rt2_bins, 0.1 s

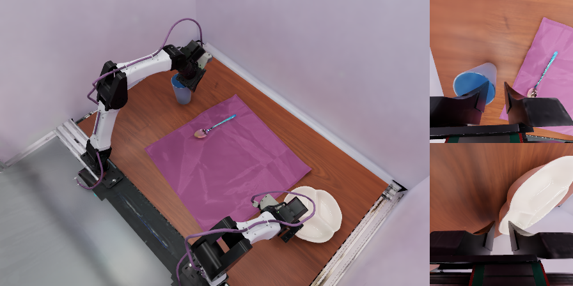R 333 -392 33, 43 -4 -90, 90 -7 43, 31. L 477 291 114, 43 12 -90, 11 -99 -8, 34. Camera -99 -430 1192, 36 36 -86, 71 -71 0

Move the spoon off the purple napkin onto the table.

0 128 128 128 128 128 128 158 128 128 129 128 128 128 148
